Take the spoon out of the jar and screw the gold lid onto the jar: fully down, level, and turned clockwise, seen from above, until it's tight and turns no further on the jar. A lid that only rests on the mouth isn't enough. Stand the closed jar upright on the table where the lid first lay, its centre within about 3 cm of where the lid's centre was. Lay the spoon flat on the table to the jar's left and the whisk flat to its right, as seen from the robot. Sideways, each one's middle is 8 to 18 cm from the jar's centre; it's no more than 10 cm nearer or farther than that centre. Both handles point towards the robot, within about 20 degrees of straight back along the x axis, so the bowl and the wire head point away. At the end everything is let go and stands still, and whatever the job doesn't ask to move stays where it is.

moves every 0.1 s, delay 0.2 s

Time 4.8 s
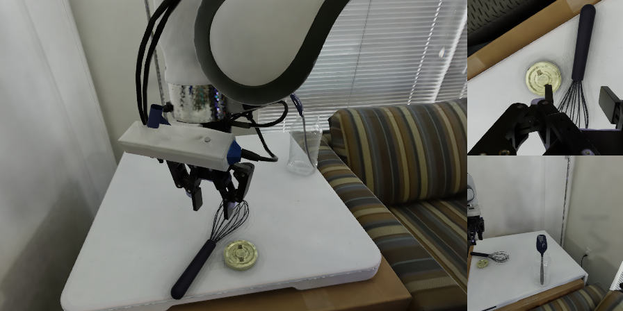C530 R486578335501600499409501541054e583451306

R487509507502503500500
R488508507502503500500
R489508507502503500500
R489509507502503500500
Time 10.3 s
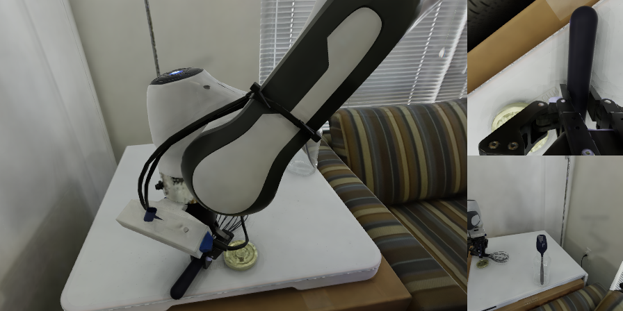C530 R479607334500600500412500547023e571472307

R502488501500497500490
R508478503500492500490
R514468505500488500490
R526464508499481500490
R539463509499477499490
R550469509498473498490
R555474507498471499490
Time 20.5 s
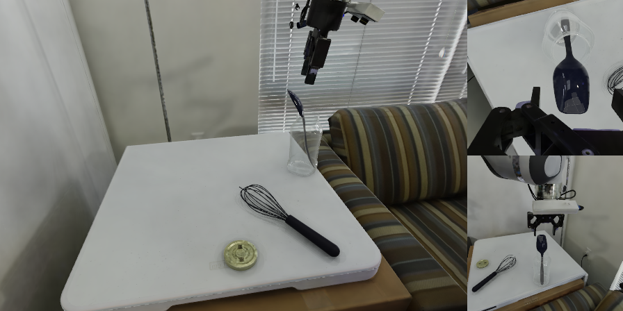C530 R542545417483598503489501401077e628445328

R496496495497496501500
R496497495497497501500
R497498496497498501500
R498499497
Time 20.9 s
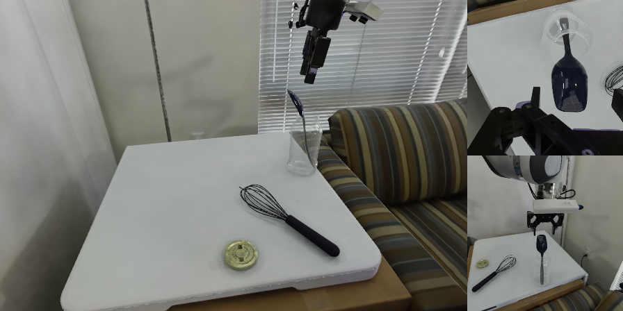C530 R541544416483599502492500400077e628445329

hold
hold
hold
hold
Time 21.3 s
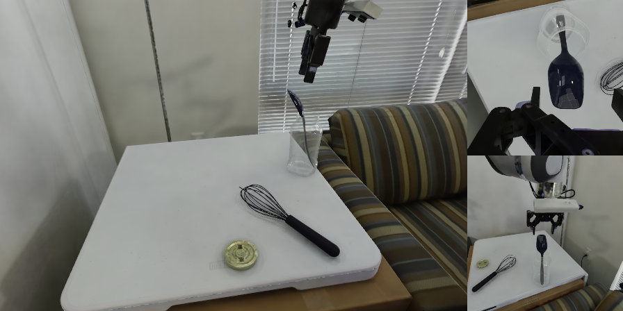C530 R541544415482598500493498400077e628446329

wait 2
R500503500
R500506500
R498516501
R496525502501501501500
R493536503
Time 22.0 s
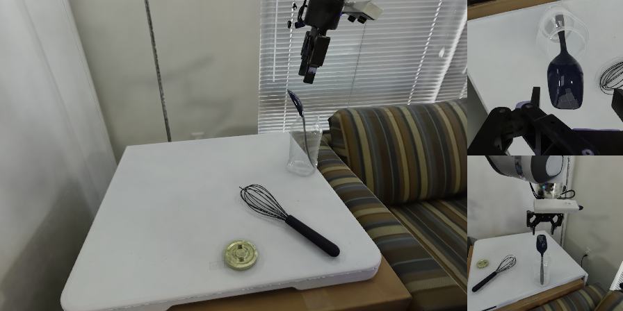C530 R541545415482598499493497400077e628447330

R491543505
R491543506503502500500
R491540507503501500500
R493531508504501499500
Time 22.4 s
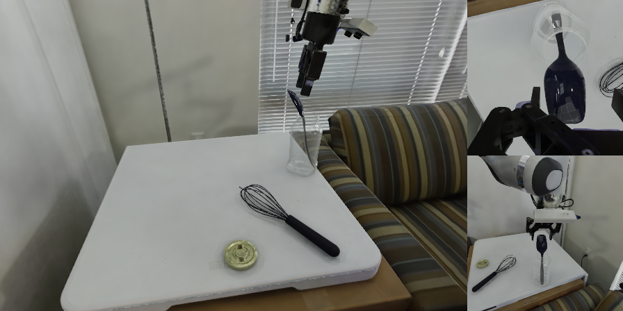C530 R539555414480598496492494400077e627451333

R495523510505501499500
R497515511505502499500
R498510510505502498500
R498506510505502498500
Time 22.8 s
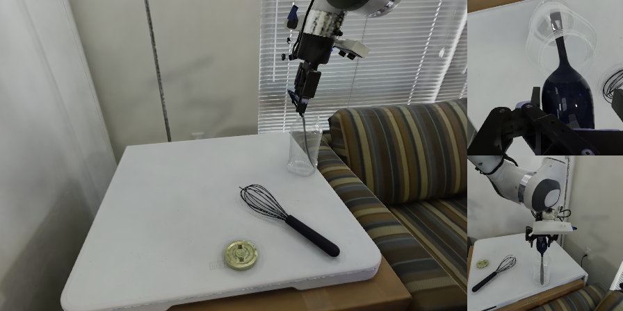C530 R537563413479598495493493400077e626455335

R498504510505502498500
R499503509505502498500
R499503509505502498500
R500503509505502498460
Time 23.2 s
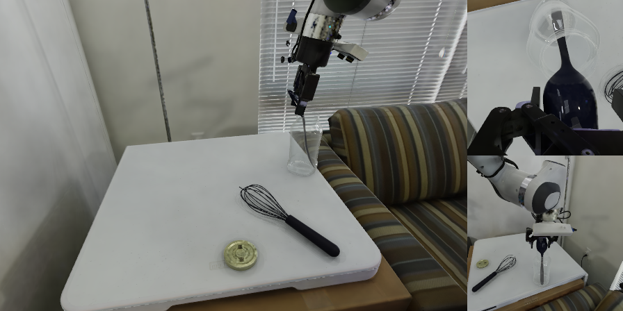C530 R537564414479598495493494400077e625456335

R500504509505502498460
R500503507504501498460
R500502504502501499460
R500500502501500500460
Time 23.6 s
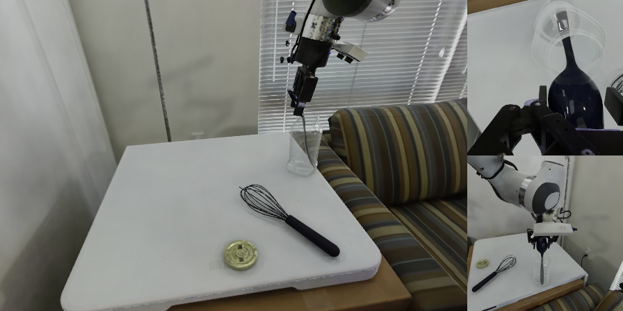C530 R537565415480598499492497400055e625456335

R501500501501500500460
R501500501501500500460
R501500500500500500460
hold
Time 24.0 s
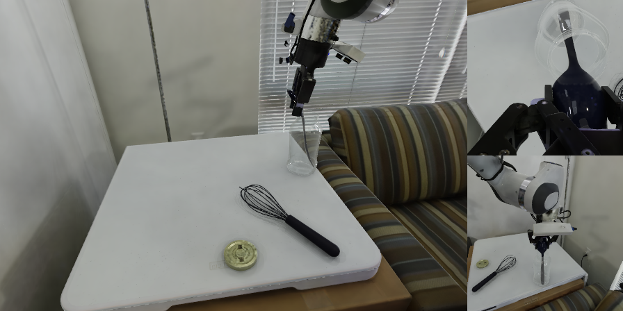C530 R536565416480598500491498400054e624456335

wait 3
R501496498
R501492498
R501481498
R501469497
R499451496
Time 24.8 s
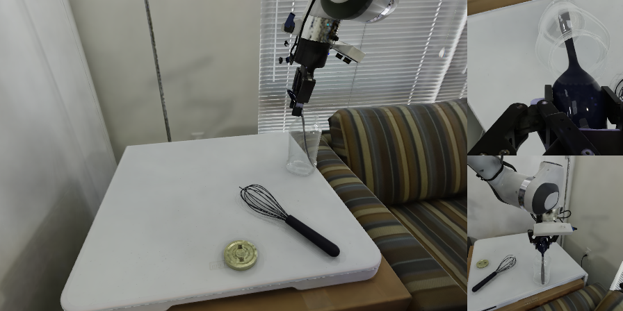C530 R536564416480598500491498400054e624455335

R496437494
R493426492
R490420492497500500490
R488418492497500500490
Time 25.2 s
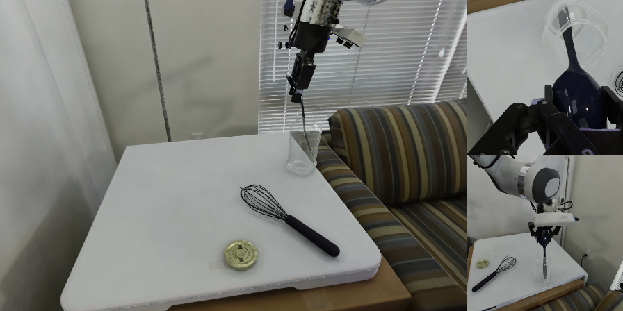C530 R535551418481598503491501400054e623451332

R486419492496499500490
R482430487496500500490
R477440482496501500490
R471463471496504499490
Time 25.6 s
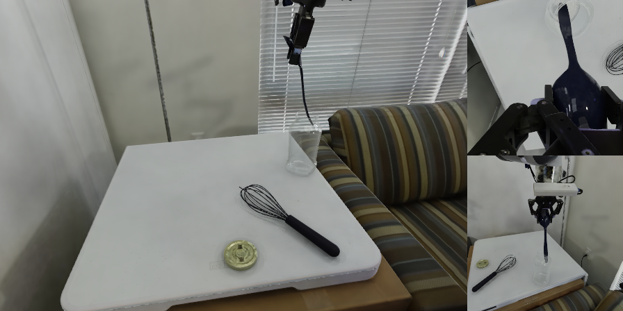C530 R531528418481598503490501400054e622445327

R468481463495506499490
R473493464495505499490
R476502463495506498490
R480507462496506498490
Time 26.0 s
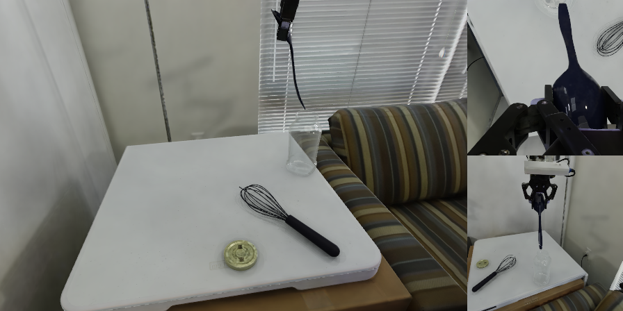C530 R521519412482598503486501401054e617443324

R480512459496507497490
R487509467497506497490
R485508468498506497490
R484508467499507498490
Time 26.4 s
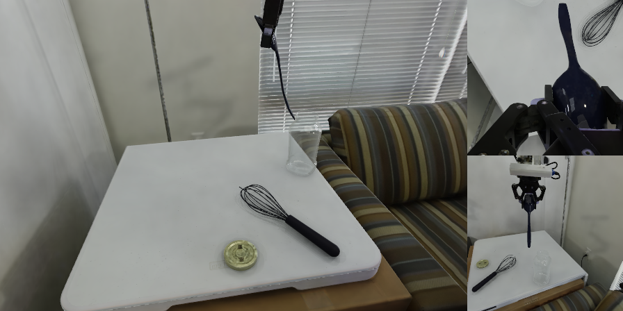C530 R513523402484599501480498402054e613443322

R480510464500507498490
R486508470500505498490
R486509469500506497490
R485509469500507497490
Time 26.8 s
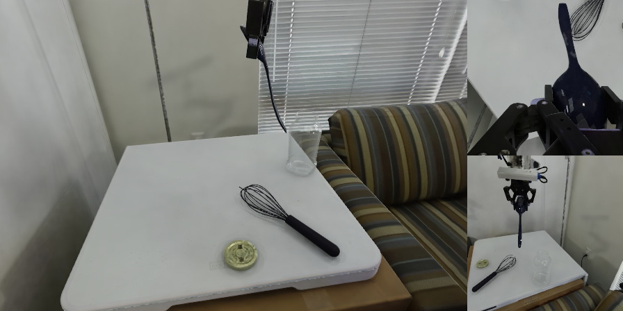C530 R506527393485599500473496404054e610443320

R482511466500507496490
R487509472501505497490
R485510472501505497490
R484513471501506497490
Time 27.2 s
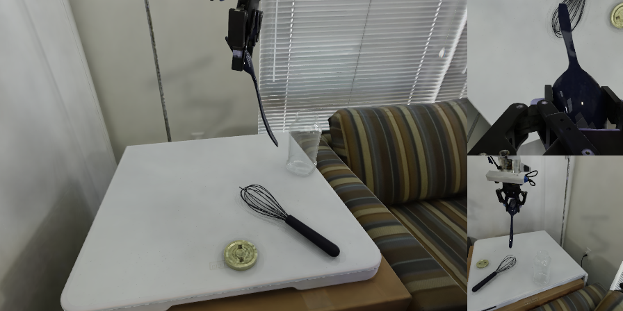C530 R499530384488599500467496406054e606443318

R481516468500507497490
R485513474500505498490
R483515474500505498490
R482518474500506498490
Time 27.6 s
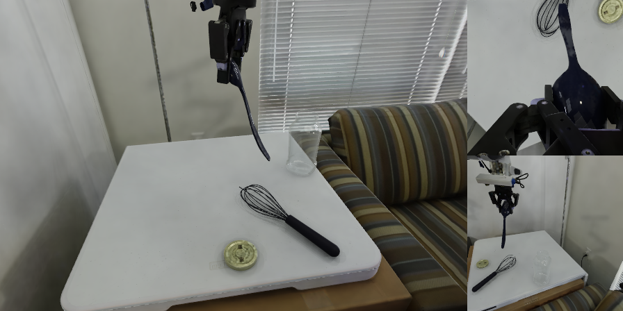C530 R493534375490600501461497408054e601443316

R478521470500507498490
R482518476499505498490
R481518475499505498490
R479519475499506498490
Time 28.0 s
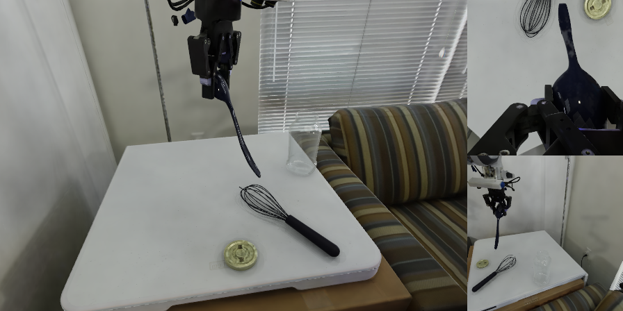C530 R487539367493600502456498410054e597445314

R474520473499507498490
R478516479500505499490
R476517478499505499490
R475518477499506498490
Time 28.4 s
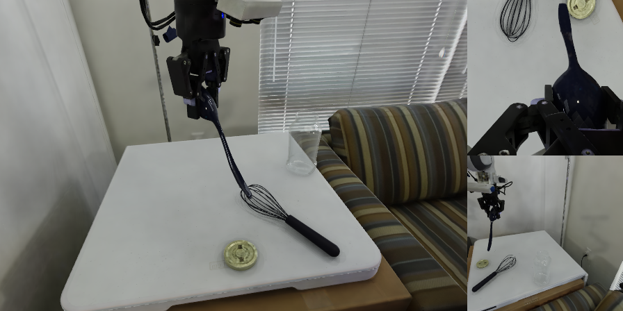C530 R482544358495600501451499413054e592447312

R472520474499507498490
R477516479499505498490
R477518478499505498490
R478518479499505497490
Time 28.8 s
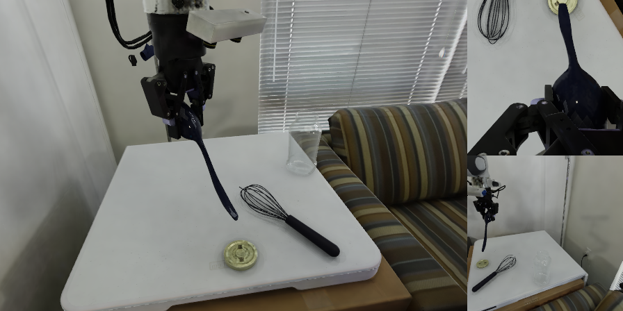C530 R475549350496600502446499416054e586451310

R479519480499506497490
R482517483498505497490
R486516486498504497490
R490514490498503497490
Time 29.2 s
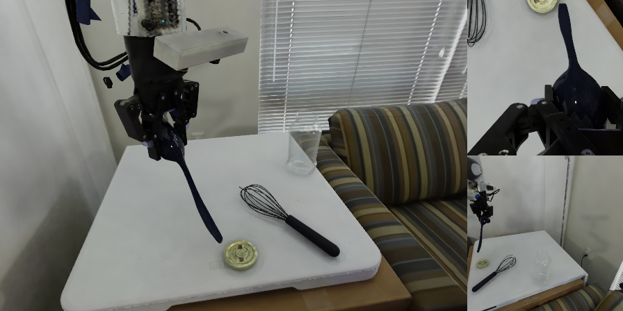C530 R468554344497600502442499419054e581456308

R493512493499503497490
R495510495499503497490
R496509495499503497490
R497507495499502497490
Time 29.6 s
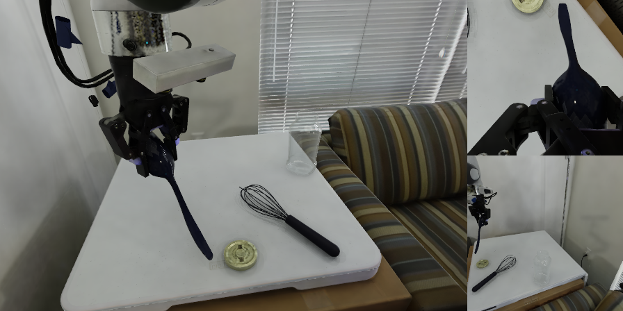C530 R465558341497600501439499420054e578459307

R498508496499502497490
R499509497499501497490
R500508498499501497490
R500506499498501497490
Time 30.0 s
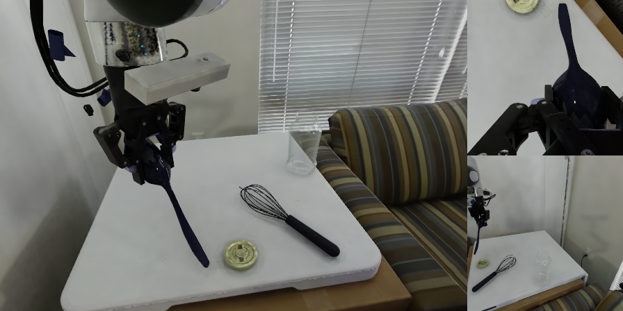C530 R464561339498600502438500421054e576461307

R501503500
hold
hold
hold
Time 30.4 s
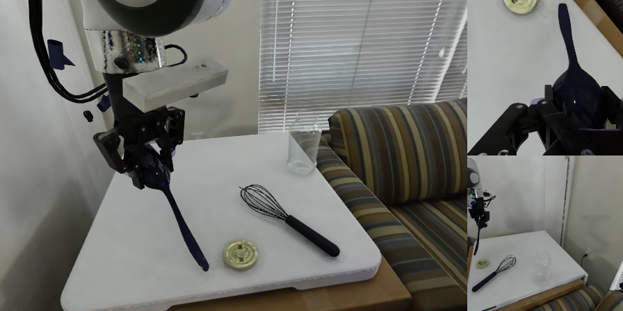C530 R464562339498600501438500422054e576463307

hold
R499501498
R499501498
R499501498
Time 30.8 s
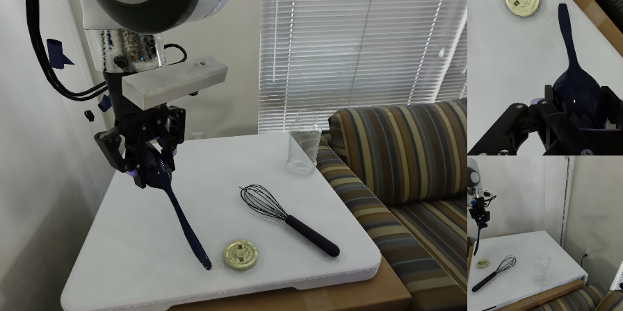C530 R464562340500600501437501422054e575463307

hold
hold
R500499498
R500499498
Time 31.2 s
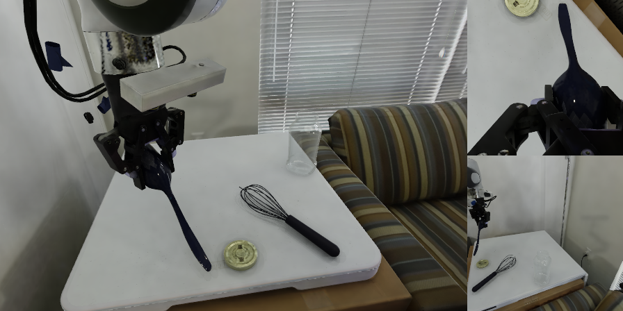C530 R464563339501600500437501422054e575464307

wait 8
R501503500
R501508500500501500490
R496517503
R492526506500502501490
R484533513502502503490
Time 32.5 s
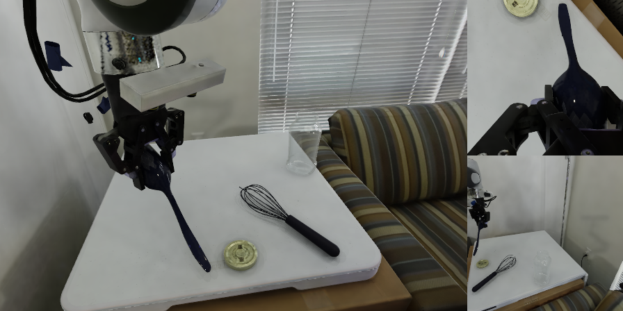C530 R464563339501600500437500422054e574466307

R475538519504502505490
R476530518505501505490
R473532520507500506490
R472537518509499507490
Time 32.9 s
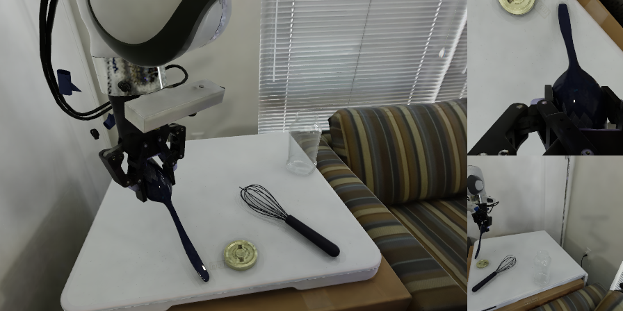C530 R461572342499600499435498424054e572472308

R476534515508499506490
R479542512509499506490
R482548510509499506490
R486542508508499504490
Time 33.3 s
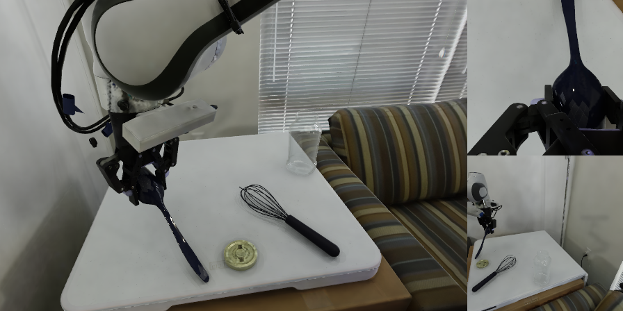C530 R456578347492600503435497424054e570480308

R489545507508499504490
R489545507508499505490
R490535507508500505490
R492536506508500504490
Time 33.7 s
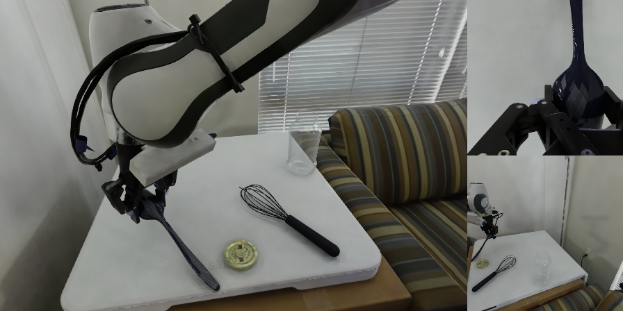C530 R454591348489599506436497424054e568487308

R493536505508500504490
R493533504507500504490
R494531503507499503490
R494523503506499503490
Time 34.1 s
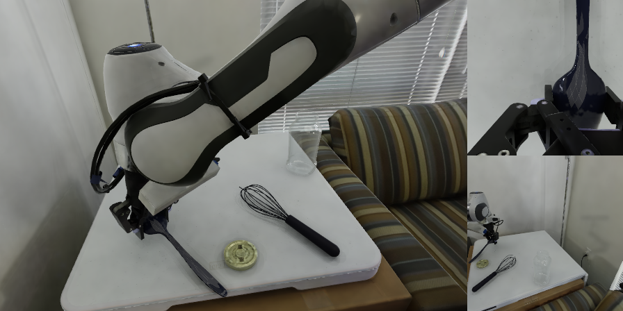C530 R454602348486599508435497424054e567492307

R494516504506499502490
R493509504506500502521
R492504505506500502522
R492502505506500502522
